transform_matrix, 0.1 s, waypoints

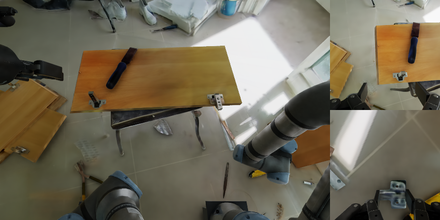R 291 -517 32, 0 0 -100, -47 -89 0, 50. L 376 306 675, 46 -3 -89, -1 -100 3, 87. Camera 104 2 1027, 45 -1 -89, 0 -100 1
right matrix: 0.885 -0.465 -0.003 0.291 -0.465 -0.885 0.003 -0.517 -0.004 -0.001 -1.000 0.032; gripper: 0.050
left matrix: 0.889 -0.013 0.457 0.376 0.000 -1.000 -0.029 0.306 0.458 0.026 -0.889 0.675; gripper: 0.087

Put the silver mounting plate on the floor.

right matrix: 0.885 -0.465 -0.003 0.291 -0.465 -0.885 0.002 -0.516 -0.004 0.000 -1.000 0.013; gripper: 0.010
